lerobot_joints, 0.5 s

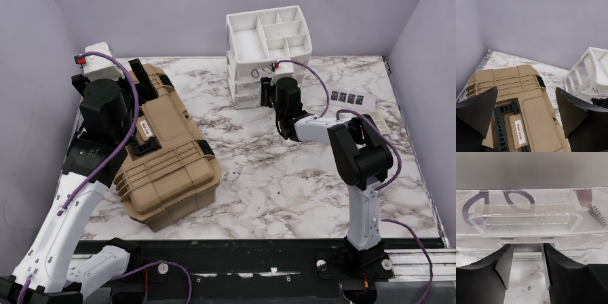R joints 24 120 71 34 13 3, 550 -108 96, 95 16 -26, 16 -99 0, 40. L joints -19 59 68 -15 -28 -14, 343 264 384, 98 16 -8, 17 -97 19, 87. Camera -165 41 952, 49 -1 -87, -2 -100 0
{"right_j1.pos": 23.6, "right_j2.pos": 120.2, "right_j3.pos": 71.5, "right_j4.pos": 34.3, "right_j5.pos": 13.5, "right_j6.pos": 2.5, "right_grip.pos": 46, "left_j1.pos": -19.0, "left_j2.pos": 58.8, "left_j3.pos": 68.5, "left_j4.pos": -14.8, "left_j5.pos": -27.8, "left_j6.pos": -13.5, "left_grip.pos": 100}

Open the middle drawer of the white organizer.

{"right_j1.pos": 23.5, "right_j2.pos": 120.5, "right_j3.pos": 72.3, "right_j4.pos": 33.6, "right_j5.pos": 12.8, "right_j6.pos": 2.3, "right_grip.pos": 100, "left_j1.pos": -19.0, "left_j2.pos": 58.8, "left_j3.pos": 68.5, "left_j4.pos": -14.8, "left_j5.pos": -27.8, "left_j6.pos": -13.5, "left_grip.pos": 100}
